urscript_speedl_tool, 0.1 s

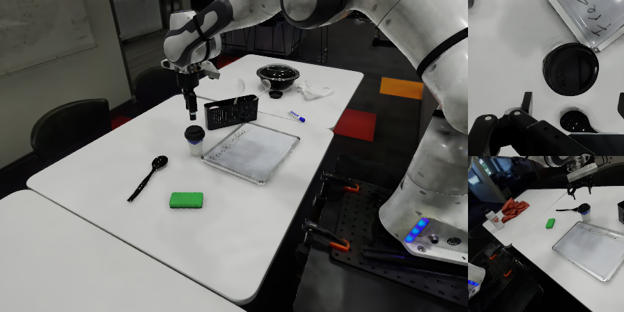R -161 479 933, -1 100 1, 29 1 -96, 89. Camera 654, 0 58 81, 100 0 0

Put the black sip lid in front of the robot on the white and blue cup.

speedl(in_tool([0.002, -0.001, -0.010, 0.00, 0.00, 0.00]), a=5)
rq_move(0)
